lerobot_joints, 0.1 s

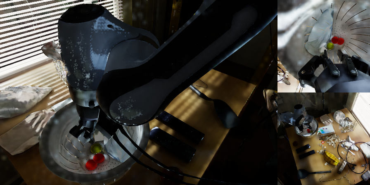R joints 34 41 -19 -97 10 141 30, 676 193 100, 12 -6 -99, 28 96 -3, 43. Camera 477 476 529, 19 -74 -65, -97 -26 1
{"j1.pos": 34.2, "j2.pos": 40.8, "j3.pos": -19.3, "j4.pos": -96.7, "j5.pos": 9.7, "j6.pos": 141.4, "j7.pos": 29.6, "grip.pos": 49}

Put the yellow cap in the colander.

{"j1.pos": 35.8, "j2.pos": 43.2, "j3.pos": -20.6, "j4.pos": -96.6, "j5.pos": 11.3, "j6.pos": 144.5, "j7.pos": 36.5, "grip.pos": 49}
